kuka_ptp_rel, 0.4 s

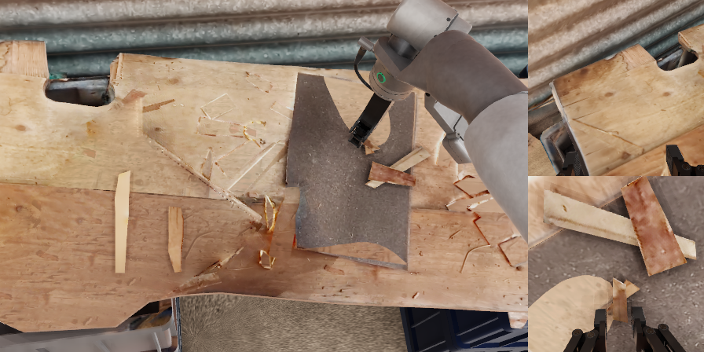R joints 92 19 -128 -39 -120 -45 -59, 565 -240 16, -1 5 -100, -80 60 4, 21. L joints 2 53 -30 -104 -24 58 -55, 467 411 197, 74 -36 -57, -43 -90 1, 72. Camera 150 -2 845, 38 -10 -92, -4 -99 10

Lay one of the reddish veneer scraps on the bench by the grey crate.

R: PTP_REL {A1 -0.92, A2 -0.29, A3 0.17, A4 0.75, A5 0.04, A6 0.40, A7 0.34}
R: GRIP(20.5)
